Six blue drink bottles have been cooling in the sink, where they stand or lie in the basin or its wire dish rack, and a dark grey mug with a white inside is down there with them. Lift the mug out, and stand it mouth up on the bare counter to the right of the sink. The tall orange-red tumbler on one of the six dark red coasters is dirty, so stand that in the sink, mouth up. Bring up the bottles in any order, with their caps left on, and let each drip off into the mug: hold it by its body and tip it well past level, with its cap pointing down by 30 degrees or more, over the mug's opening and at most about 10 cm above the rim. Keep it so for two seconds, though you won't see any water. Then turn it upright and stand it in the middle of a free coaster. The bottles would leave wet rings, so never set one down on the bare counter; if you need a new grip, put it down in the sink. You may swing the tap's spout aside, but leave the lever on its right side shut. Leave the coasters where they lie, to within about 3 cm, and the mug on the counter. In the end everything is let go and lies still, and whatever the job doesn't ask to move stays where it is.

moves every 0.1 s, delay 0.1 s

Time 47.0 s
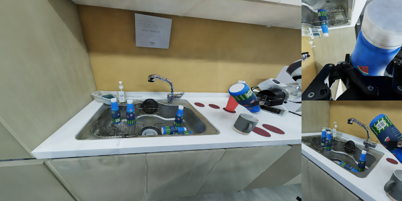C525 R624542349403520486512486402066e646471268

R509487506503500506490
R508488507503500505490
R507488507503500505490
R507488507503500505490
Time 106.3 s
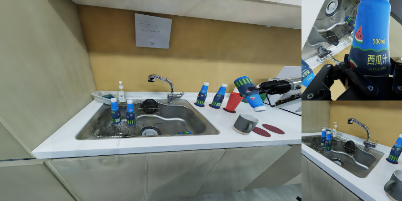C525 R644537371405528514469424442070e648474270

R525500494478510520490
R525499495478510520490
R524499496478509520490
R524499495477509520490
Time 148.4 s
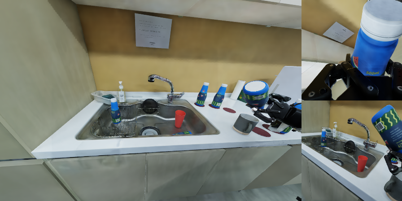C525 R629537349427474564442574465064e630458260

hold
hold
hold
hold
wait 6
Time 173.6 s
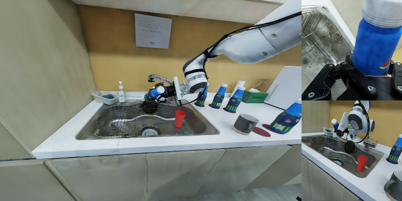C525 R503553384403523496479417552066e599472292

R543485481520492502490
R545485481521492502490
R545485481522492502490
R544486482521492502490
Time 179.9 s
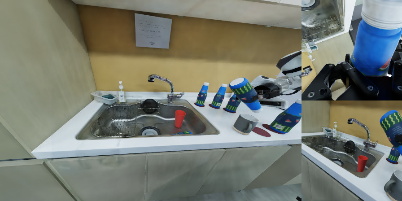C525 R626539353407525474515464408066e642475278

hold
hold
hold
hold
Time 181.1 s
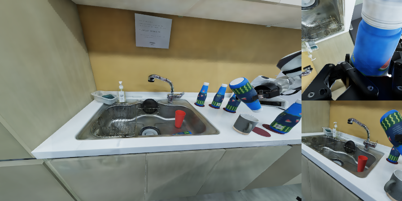C525 R626539354407525475515463408066e642475278

hold
hold
hold
hold
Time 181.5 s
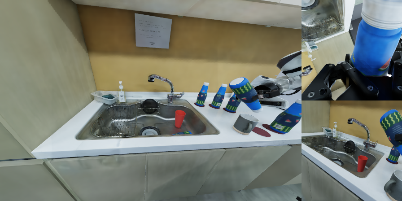C525 R626539353407525475515463408066e641475278

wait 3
R504502503501500496490
R509502504502499492490
R517504507504498484490
R524506510505497478490
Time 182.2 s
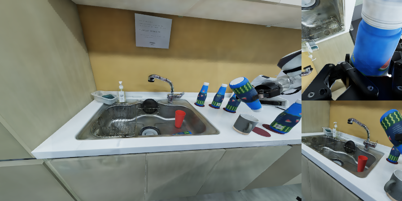C525 R627539354407527475514463408066e641474278

R529507512506496473490
R530507514506495471490
R531508514506494470490
R532508514506494470490
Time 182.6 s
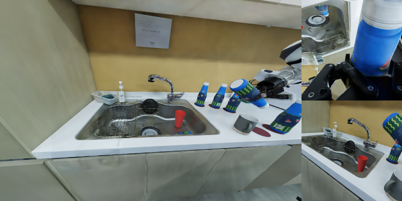C525 R634540356416548475508466406066e638471276

R533508514506494471490
R534508514506494471490
R536508515506494471490
R537508515506494470490
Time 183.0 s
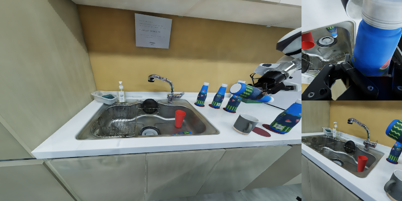C525 R641541359433570476503470405066e633468276

R538507515506493470490
R538506515506493470490
R537506514506493470490
R536506513505494470490
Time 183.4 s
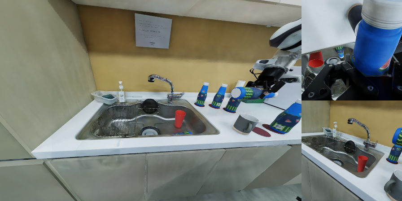C525 R651542364456587478500475403066e628465275

R535506512505494470490
R535505512505494470490
R535505511505494470490
R535504511505494471490
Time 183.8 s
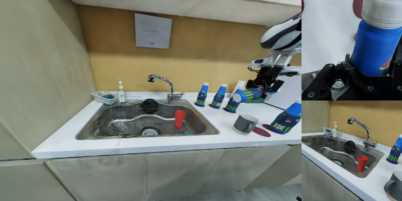C525 R661544369486597482498482402066e623461273

R535504511505493471490
R536504511505493471490
R536504511505492471490
R536504512505492471490
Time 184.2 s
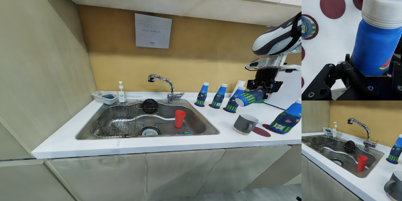C525 R671546372513598487499487401066e619459271

R535504512506491471490
R535504513506491471490
R535505513506490471490
R535505513506490472490
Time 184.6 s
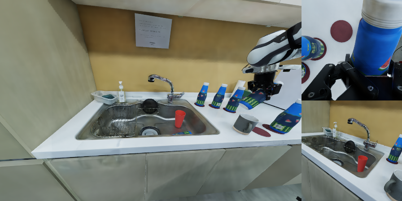C525 R682548375541591494503492400066e616457270

R535506515507489472490
R534506516507488472490
R533507518507487473490
R532508521507486473490
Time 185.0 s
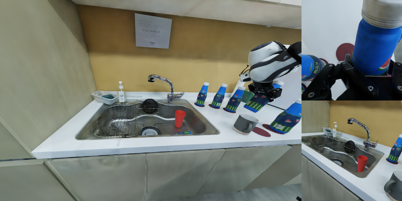C525 R693550378564577505510497401066e616458270

R532511525507485474490
R532514530507485475490
R527523531505486479490
R521528530504488483490
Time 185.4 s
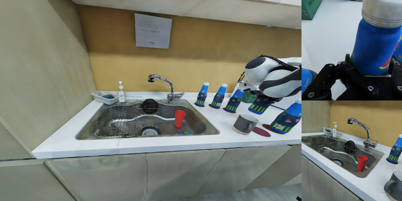C525 R702554381579558518522501402066e617459273

R515528529503489486490
R512523529502491488490
R511516528502492490490
R508512526501493493490
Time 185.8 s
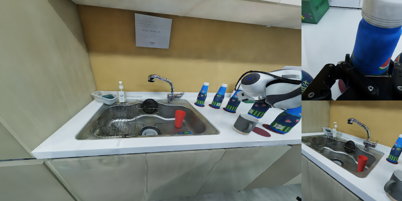C525 R705562383583550524527500404066e618463278

R506510523501494494490
R504509521501495496490
R503505520500496496490
R503505519500496496490
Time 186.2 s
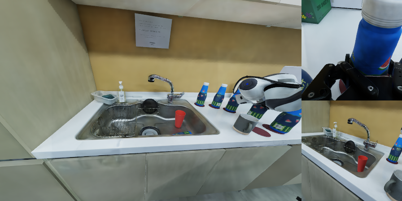C525 R706565385584548525529500404066e619465280

R503506519500496496490
R503505518500496496490
R503505518500496496490
R503505518500496496490
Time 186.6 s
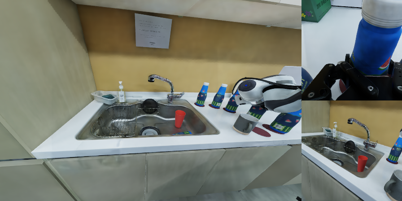C525 R706568385584548525529501404066e619466282

R504503518500495496490
R504501518500495496490
R503500518500496496490
R503500518500496496490
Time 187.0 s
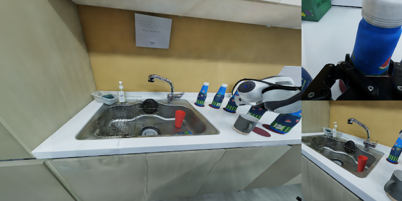C525 R706569385584548526529501404066e619467282

R503500518500496497490
R502501516500496497490
R502501511500497498490
R502500506
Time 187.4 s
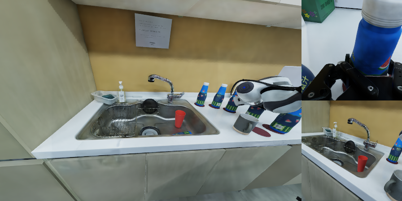C525 R707568388584546528532500405066e619468284

R500501503
hold
R498501499
R498500499
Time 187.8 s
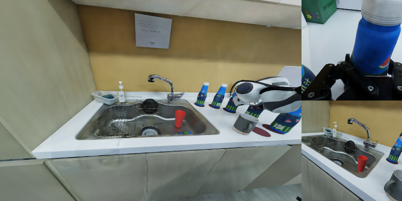C525 R707568390584545529533500406066e619469285

R498500499
R498501498
R498500498
R498500498
R498500498
R498500498
R498500498
R498500498
R498500498
R498500498
R498500498
R498500498
R498501498
R499501498
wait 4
R500501499499500500522
R500500499499500500522
R500501499499500500522
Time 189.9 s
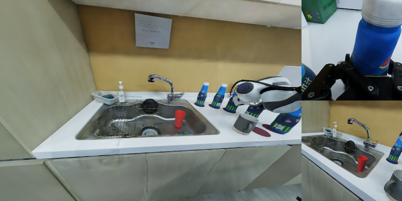C525 R707569390584546529533500406073e619469285

R502499500499501500514
R491489495500501499505
R480482489
R471478484500502499500
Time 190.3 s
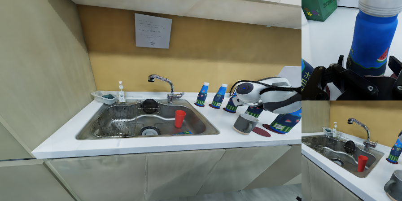C525 R705569389584546530533500406088e619468284

R469476472500505498500
R471477462500508497500
R475481457500509497500
R484484450500511498500
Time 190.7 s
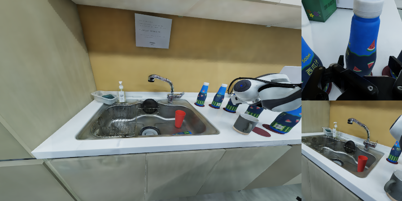C525 R696564384585545528531500405088e614462278

R492486447500513498500
R498486448500514498500
R500488461500511498500
R502490467501510498500
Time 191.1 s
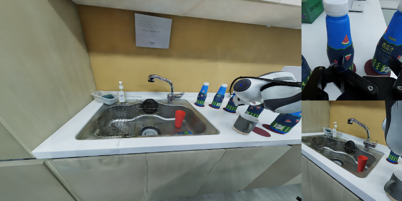C525 R693561370588544519522499402088e611457271

R503491472501510498500
R504492474501510498500
R504493477501509498500
R503493480501508498500
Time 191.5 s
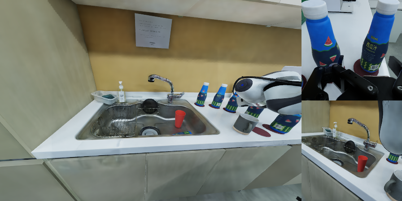C525 R694560362589543512514499401088e610455267

R503493483501507498500
R503493485501506499500
R503493487501506499500
R503492488501505499500
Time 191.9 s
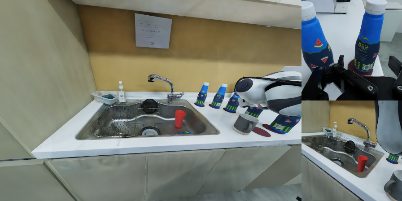C525 R694560358590543509510499401088e610455266

R504493489501505498500
R504493490500505498500
R504494492500504499500
R503494495500504499500
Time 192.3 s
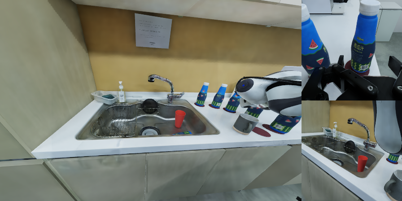C525 R694559356590542507508499400088e610454265

R503494496500503499500
R503494497500503499500
R503494497500503499500
R502495498
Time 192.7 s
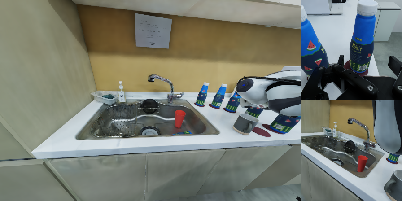C525 R695559355590542505506499400088e610454265

R502496500
R501498501
R501499502
R502500502
